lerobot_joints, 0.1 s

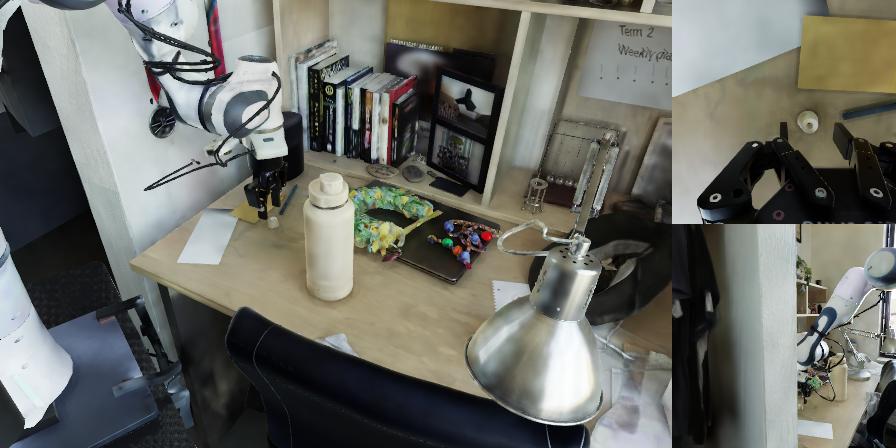R joints 12 26 6 -122 -6 148 83, 539 184 50, -1 0 -100, 87 49 -1, 53. Camera 124 -683 683, 46 67 -58, 82 -57 0
{"j1.pos": 12.0, "j2.pos": 26.4, "j3.pos": 6.5, "j4.pos": -122.4, "j5.pos": -6.5, "j6.pos": 148.5, "j7.pos": 82.9, "grip.pos": 61}

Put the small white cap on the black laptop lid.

{"j1.pos": 12.5, "j2.pos": 29.6, "j3.pos": 5.7, "j4.pos": -122.0, "j5.pos": -7.1, "j6.pos": 151.7, "j7.pos": 83.2, "grip.pos": 61}
